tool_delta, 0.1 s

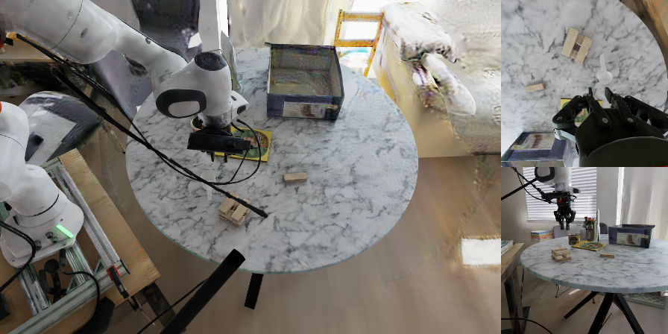R -89 803 636, -1 100 0, -99 -1 10, 35. Camera 942, 0 80 60, 100 0 0

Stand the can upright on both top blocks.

R470524496500500490500
